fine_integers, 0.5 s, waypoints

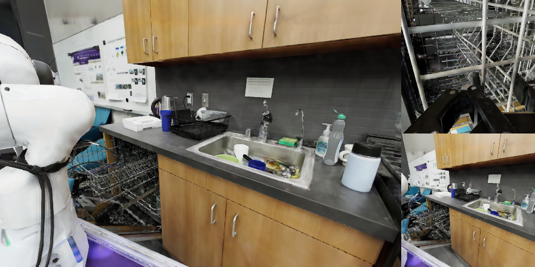R 377 407 -198, 94 -11 -32, -31 9 -94, 43. Camera -153 -410 319, 91 32 -28, 34 -94 2
37698,40733,-19822,-13265,15782,-10772,4281

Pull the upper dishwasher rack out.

35879,41276,-19832,-13440,15730,-10487,6379
